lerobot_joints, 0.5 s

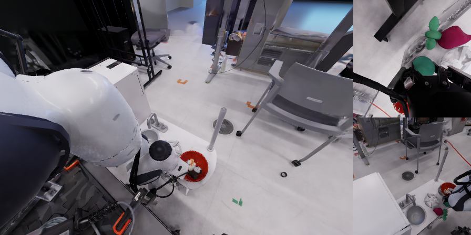R joints -10 82 4 -97 20 186 8, 517 -73 24, 10 2 -99, 61 79 8, 61. Camera 393 -235 719, 48 41 -77, 61 -79 -5
{"j1.pos": -9.9, "j2.pos": 81.7, "j3.pos": 3.9, "j4.pos": -97.0, "j5.pos": 20.2, "j6.pos": 185.6, "j7.pos": 7.5, "grip.pos": 69}

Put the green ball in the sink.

{"j1.pos": -8.7, "j2.pos": 77.1, "j3.pos": 4.4, "j4.pos": -102.7, "j5.pos": 20.5, "j6.pos": 186.5, "j7.pos": 7.4, "grip.pos": 24}
